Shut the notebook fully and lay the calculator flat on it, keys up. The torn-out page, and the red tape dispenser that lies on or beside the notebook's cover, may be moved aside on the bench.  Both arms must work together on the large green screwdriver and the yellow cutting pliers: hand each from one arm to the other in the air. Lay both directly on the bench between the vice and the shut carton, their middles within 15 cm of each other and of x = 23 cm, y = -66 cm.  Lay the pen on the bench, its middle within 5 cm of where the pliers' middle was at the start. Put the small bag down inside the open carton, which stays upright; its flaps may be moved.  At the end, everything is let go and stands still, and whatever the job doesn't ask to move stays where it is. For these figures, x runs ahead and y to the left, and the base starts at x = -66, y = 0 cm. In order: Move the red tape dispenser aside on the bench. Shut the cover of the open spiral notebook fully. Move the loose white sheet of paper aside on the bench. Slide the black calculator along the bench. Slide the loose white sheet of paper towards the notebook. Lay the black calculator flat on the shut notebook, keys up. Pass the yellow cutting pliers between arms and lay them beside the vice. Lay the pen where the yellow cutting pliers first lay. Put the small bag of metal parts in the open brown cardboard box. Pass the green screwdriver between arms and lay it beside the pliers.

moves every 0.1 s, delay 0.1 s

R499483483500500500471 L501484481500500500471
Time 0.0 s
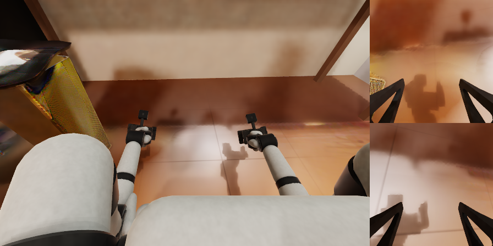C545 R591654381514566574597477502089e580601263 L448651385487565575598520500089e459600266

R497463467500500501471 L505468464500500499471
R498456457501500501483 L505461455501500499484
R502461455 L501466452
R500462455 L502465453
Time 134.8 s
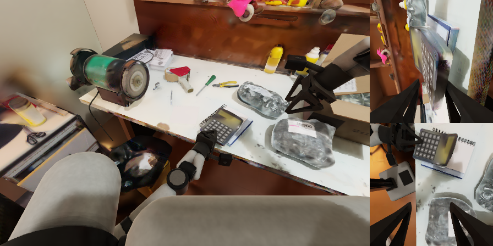C545 R579573341461591518542500591061e618506249 L531619352554519582489598485040e449603246

L496499492
L490499484
L487500479e480489488
L485503479e478487489
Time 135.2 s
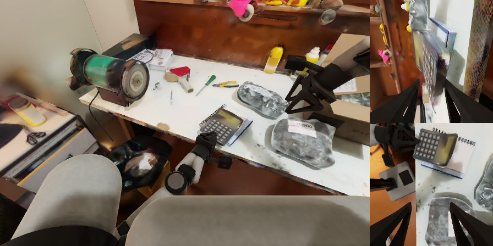C545 R579573341461591518542500591061e618506249 L530619348554518582490598485040e447602243

L492505490500500501461
L500506499500501500461
L505505506500501499475
L508499508
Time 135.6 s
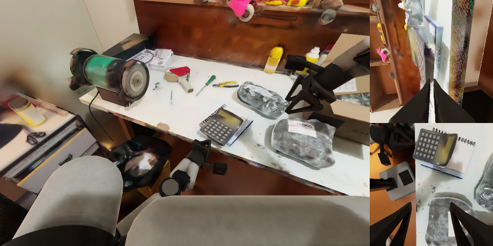C545 R579573341461591518542500591061e618506249 L526622345554519582489598484002e443600242

L509495510
L510497509
L510499508
L510499509
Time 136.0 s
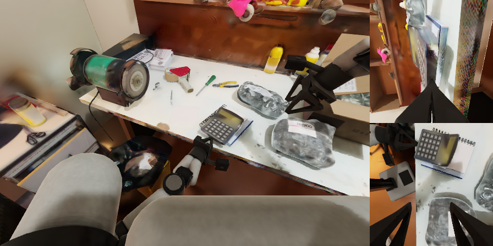C545 R579573341461591518542500591061e618506249 L529621349554518582490598485000e446601245

L510500509
L510500509
L511499508
L511499508
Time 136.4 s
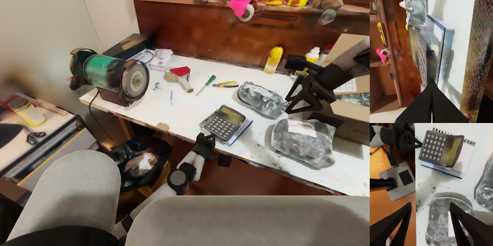C545 R579573341461591518542500591061e618506249 L532621352554517582491598485000e449603247

L508499505
L504500501
L496500492
L491500487
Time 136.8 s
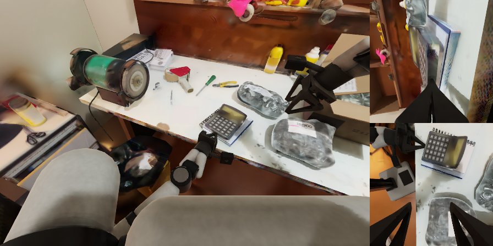C545 R579573341461591518542500591061e618506249 L533621354554517582491599485000e450603249

L489501485
L493504490
L494501493
L493498494
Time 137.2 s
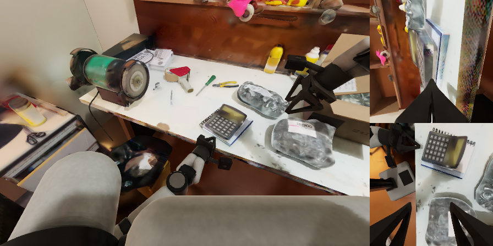C545 R579573341461591518542500591061e618506249 L532621349555518581490598485000e447602246

L492498494
L492500495e490493499
L492500495e490493500
L493499495
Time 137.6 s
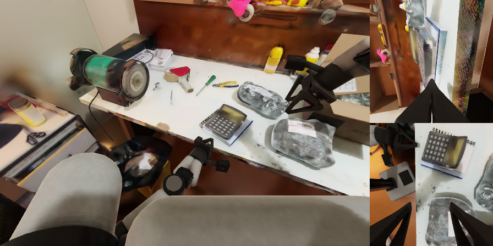C545 R579573341461591518542500591061e618506249 L529622347554518582490598485000e444601244

L497498494
L498498496
L499500497
hold
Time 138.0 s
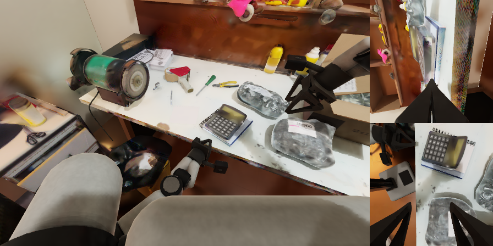C545 R579573341461591518542500591061e618506249 L527621346555518582489598485000e442599244

hold
hold
R500484500 L500481499
R500469500 L500463499
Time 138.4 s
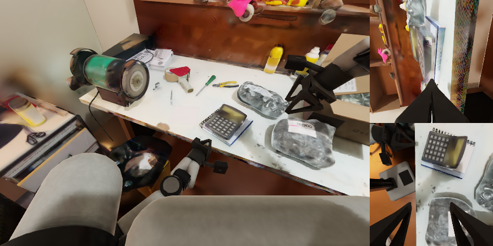C545 R579573340461591517542500591061e618505249 L527620346554518582490598486000e442599244

R500459501 L502454499
R502460501 L500457500
R502478499 L500462500499500502540e485486514
R501491500 L500463500500500502540e485485517
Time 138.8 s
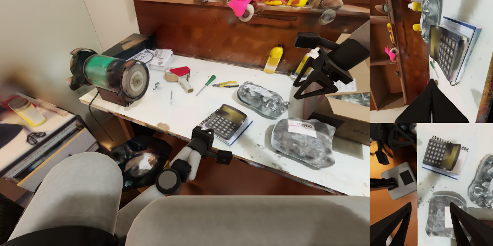C545 R579559341462591519541499591061e617503247 L527603345554517582492599485004e438596245

L500469501501500502539
R500501498 L500469501500500501519
R500501498 L500467500500501501506e467440558
R500501498 L497460505503501503500
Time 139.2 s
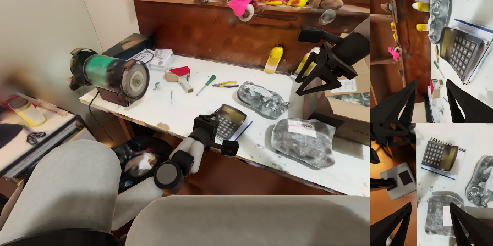C545 R579557341462591519541498591061e617502247 L528591344555519582493598482047e431587255

L495456508504499503500
L500459502e490430542
L499456503504501502500
L499454505504500502500
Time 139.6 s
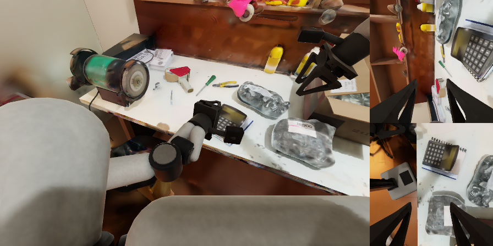C545 R579557341462591519542499591061e617502247 L527576345554519582491598483047e424561274

L499458503
L501461502503501501500
L501490502504501501500
L500522500
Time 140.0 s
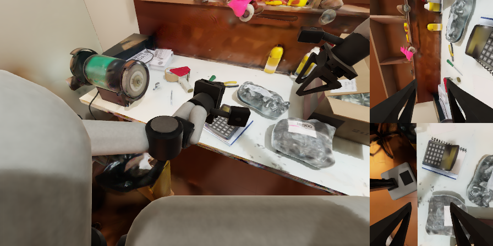C545 R579558341462591519542499591061e617502247 L527562346554517582491598485047e424539281

L499538500
L502520500
L504514499
L503514499
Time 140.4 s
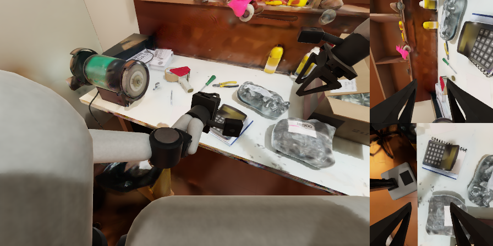C545 R579558341462591518542499591061e617502247 L526573346553518583490598485047e425543282

L502517499
L503513499
L503509499
L503508498
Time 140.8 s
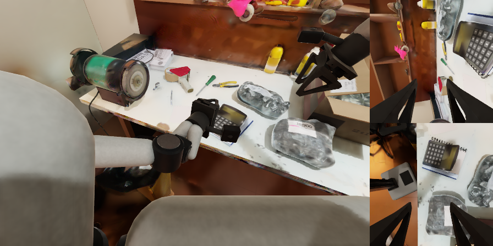C545 R579558341462591518542499591061e617502247 L526579346553518583490598485047e426546282

L503506499
L503507499e500512497
L503506499e500513497
L501508500
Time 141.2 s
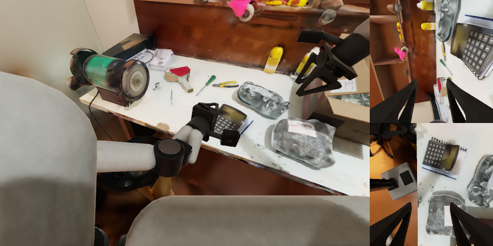C545 R579558341462591518542499591061e617502247 L526582345554518583490598485047e426549282

L501502501
L500499502
L501498502
L501498502
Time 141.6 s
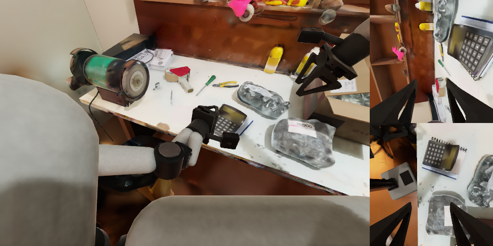C545 R579558341462591518542499591061e617502247 L526584345554518582490598484047e426551281

L501497502
L501498502
L501498501
hold
hold
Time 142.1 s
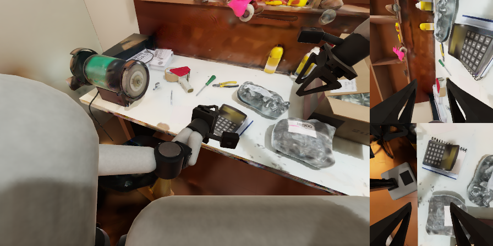C545 R579558341462591518542499591061e617502247 L526584346554518582490598485047e426551282

hold
B504499494
B509498488
B514497484
B517497481
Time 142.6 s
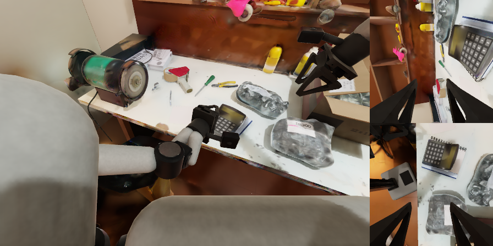C545 R580558341462591519542499591061e617502247 L527584346554518582490598485047e426551283

B519497481
B519498481
B519498481
B519498481
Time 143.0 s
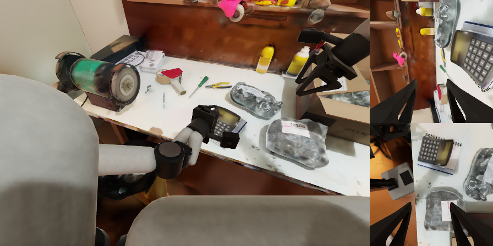C545 R579559340462591519543499590061e615503245 L526584345555518582489598485047e425552283

B519497481
B519497482
B519497481
B519498482
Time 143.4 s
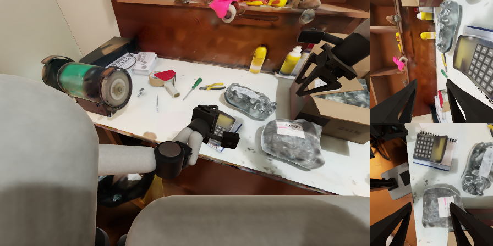C546 R577557342462591519543499590061e614502248 L525583348555518582490598485047e424551285

B519498481
B519498481
B519498481
B519498481
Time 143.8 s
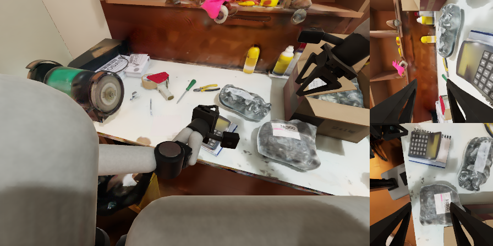C545 R578558339462591519543499590061e615503245 L526584345555518582490598485047e425552282

B519498481
B519497481
B519497481
B519497482
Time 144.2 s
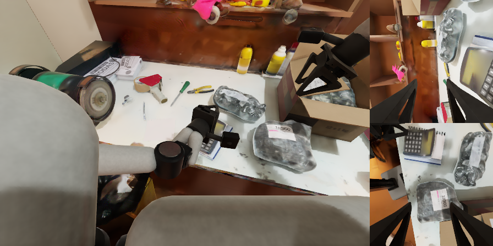C546 R576561338462591519543499590061e613505244 L523587343555518582490598485047e422554280

B519498482
B519498482
B519498481
B519498481
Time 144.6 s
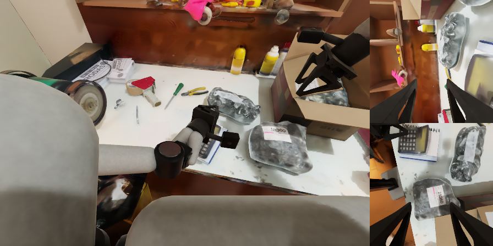C546 R579561337462591519543499590061e616506242 L526587342555518582490598485047e425554280

B519498481
B519498481
B519498482
B519498481
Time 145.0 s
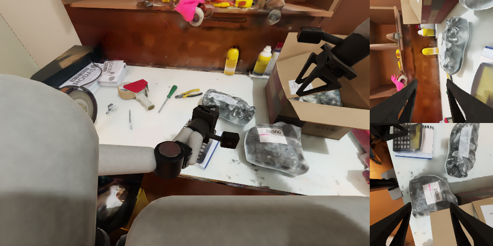C546 R576558334462591519542499591061e614502240 L524584339554518582490598485047e423551276

B519497481
B519497481
B519497481
B519498481
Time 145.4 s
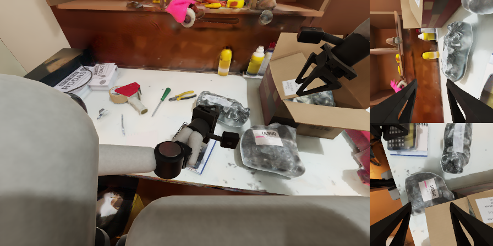C546 R578559340462591519543499590061e615504246 L526585346555518582489598485047e424552284

B519498482
B519498482
B519498482
B519498481
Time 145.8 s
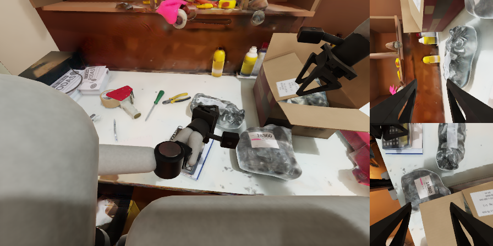C546 R576558337462591519543499590061e614502242 L524583342555518582490598485047e423551279

B519498481
B519497481
B519497481
B519497481
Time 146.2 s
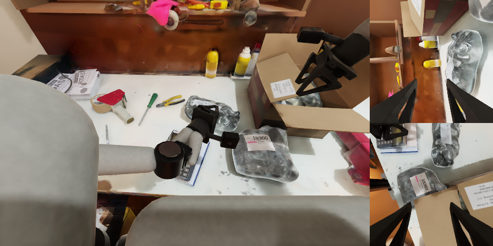C546 R580557339462591518542499591061e618502244 L527583343554518582490598485047e427550279

B519497481
B519497481
B519496481
B519496482
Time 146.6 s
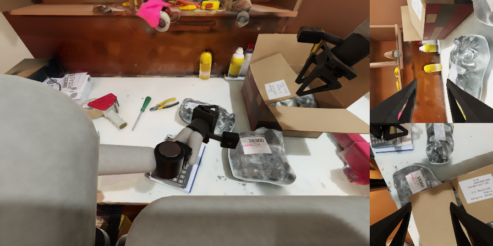C546 R578558339462591519543499590061e616502245 L526583345555518582490598485047e425551282

B519496482
B519496481
B519496481
B519496481
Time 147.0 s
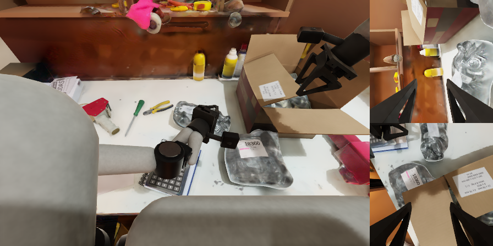C546 R580558340462591519542499591061e618503246 L527584345554518582490598485047e427552282

B519496481
B518496481
B518496481
B518496481
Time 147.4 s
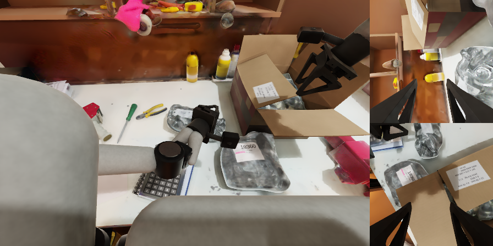C545 R571560341462591519543499590061e609504247 L519586346554518582490598485047e418553283

B519496482
B519496482
B519496482
B519496481
